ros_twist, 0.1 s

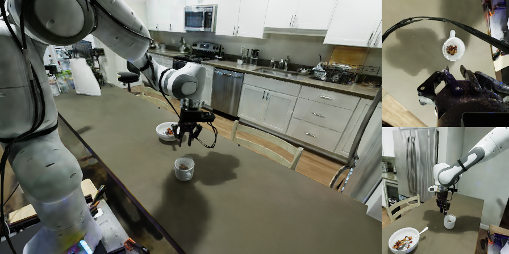R 479 12 142, -16 0 -99, -89 43 15, 40. Camera 6 -500 617, 62 62 -49, 72 -70 2

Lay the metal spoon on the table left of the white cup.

twist: {linear: {x: 0.025, y: 0.093, z: 0.001}, angular: {x: -0.18, y: -0.02, z: 0.03}}
gripper: {position: 0.040}
